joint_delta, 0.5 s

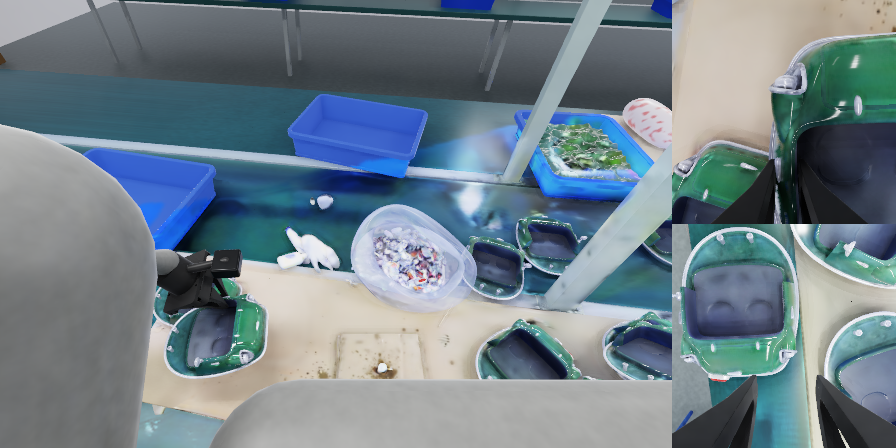R joints -13 105 -81 -64 1 -67 -7, 54 -528 141, 11 42 -90, 97 -26 0, 37. L joints -42 79 -70 -104 13 -2 -40, 385 267 111, 9 -44 -89, -100 -7 -6, 14. Torso joints 664. Base. Camera 62 58 651, 70 0 -72, 0 -100 0

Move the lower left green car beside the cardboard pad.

R500500500500501500500501 L513389559465496621470486 B500500500
